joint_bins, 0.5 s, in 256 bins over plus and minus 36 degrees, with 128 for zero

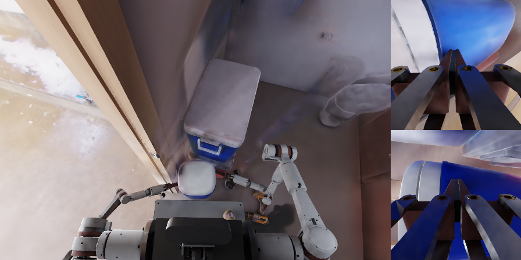R joints -24 90 -84 -90 -67 86 -122, 388 -114 461, 37 92 -14, 7 -18 -98, 0. L joints 95 59 -60 -112 125 -44 -40, 305 149 468, 37 -72 -58, -10 59 -80, 0. Camera 41 -2 1716, 46 3 -89, 2 -100 -2

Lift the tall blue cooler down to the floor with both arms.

121 128 128 137 129 126 129 0 127 132 129 135 130 125 134 0
